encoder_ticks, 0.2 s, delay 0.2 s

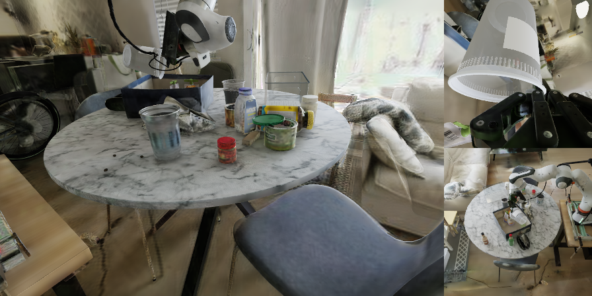R joints -6 48 -10 -80 81 82 -14, 698 113 237, 1 99 -16, 46 14 88, 6. Camera 95 -647 268, 70 56 -45, 61 -79 -5
1979,2589,1938,1136,2974,2983,1894,6

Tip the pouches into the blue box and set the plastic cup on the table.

1992,2447,1917,979,2863,2971,1634,0
